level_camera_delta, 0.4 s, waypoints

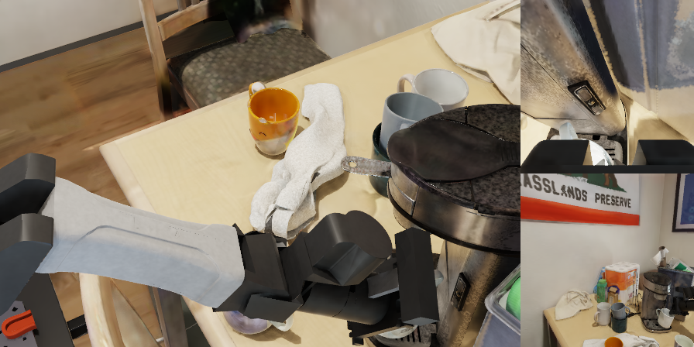R 174 703 397, 84 53 14, -1 27 -96, 9. Camera 805, 0 74 67, 100 0 0

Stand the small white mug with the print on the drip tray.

R500507507501498502491
